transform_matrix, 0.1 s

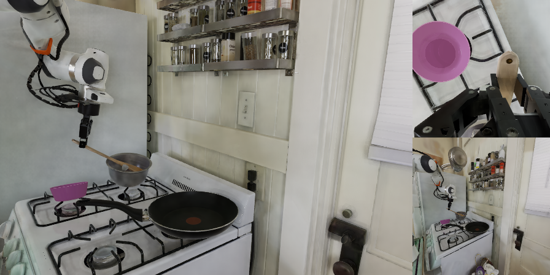R 391 446 218, -17 8 -98, 43 90 0, 23. Camera 77 -629 456, 64 75 -19, 76 -65 4
matrix: -0.888 0.427 -0.170 0.391 0.421 0.904 0.075 0.446 0.186 -0.005 -0.983 0.218; gripper: 0.023

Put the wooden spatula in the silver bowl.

matrix: -0.892 0.423 -0.162 0.389 0.415 0.906 0.077 0.444 0.180 0.002 -0.984 0.216; gripper: 0.000
